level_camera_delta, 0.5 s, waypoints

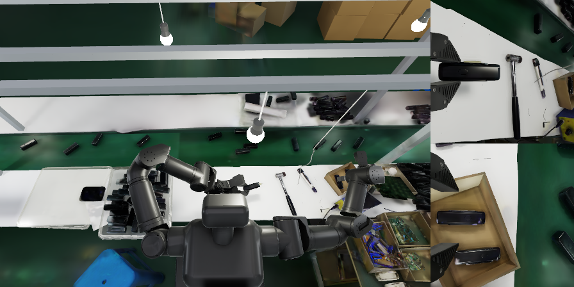R 754 1256 532, -2 96 29, 100 0 7, 76. L 166 1198 453, 62 73 29, 26 16 -95, 27. Camera 1341, 0 85 52, 100 0 0

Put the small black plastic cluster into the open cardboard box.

R335480459496452514500 L500500500500500500487
